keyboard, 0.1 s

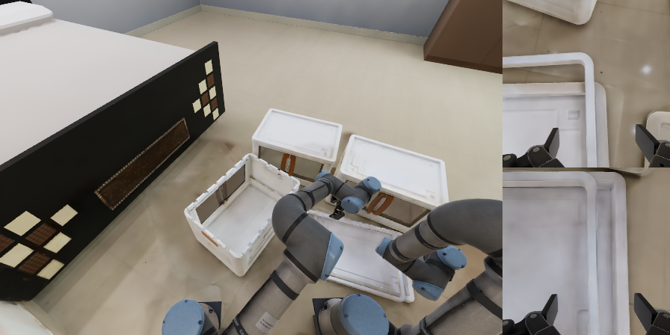R 717 1046 309, 10 97 21, 95 -3 -30, 88. L 438 1031 585, -27 95 15, 30 -6 95, 87. Camera 1138, 0 76 65, 100 0 0

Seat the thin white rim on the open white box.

L> r1
